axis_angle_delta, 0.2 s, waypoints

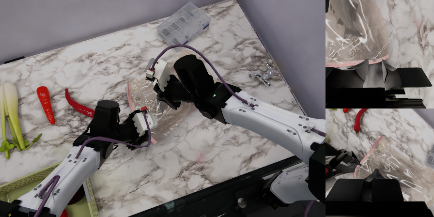R 390 -78 118, 53 61 -59, 74 -67 -2, 0. L 317 3 30, 5 -77 -63, -100 -8 1, 44. Camera 143 -10 743, 31 -10 -95, -33 -94 -1

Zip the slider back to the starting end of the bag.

right position: 0.5 -0.6 -0.6; rotation: -0.44 0.02 -0.90 2.3
left position: 0.2 -0.2 0.1; rotation: -0.71 -0.09 0.70 0.6; gripper: 4.5
